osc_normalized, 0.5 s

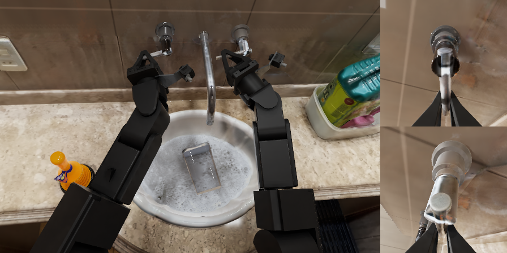R 899 -63 289, 88 47 2, 18 -29 -94, 10. L 891 138 288, 99 11 -3, 1 -34 -94, 10. Base. Camera 430 108 794, 46 -12 -88, -6 -99 10

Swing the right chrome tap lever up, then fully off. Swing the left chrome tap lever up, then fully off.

[-0.005, 0.024, 0.002, 0.011, -0.006, 0.003, 0.92, 0.001, -0.018, 0.018, 0.077, -0.002, -0.021, 0.92, 0.000, 0.000, 0.000]
